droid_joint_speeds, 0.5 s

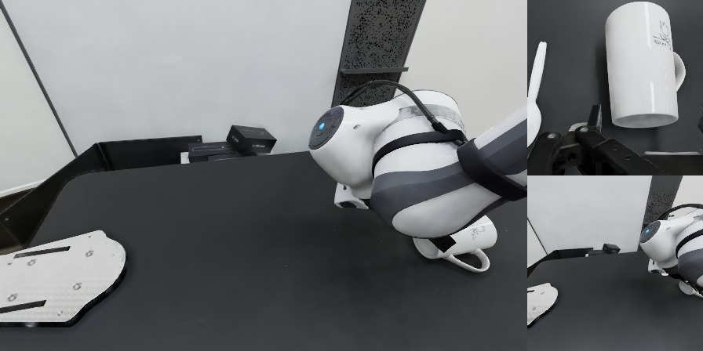R joints 17 42 4 -108 -46 112 -39, 519 36 66, -12 -73 -68, -99 2 15, 88. Camera 271 448 463, 76 -21 -61, -25 -97 2

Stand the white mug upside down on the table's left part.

[-0.03, 0.05, -0.03, -0.02, -0.05, 0.08, 0.03, 0.00]
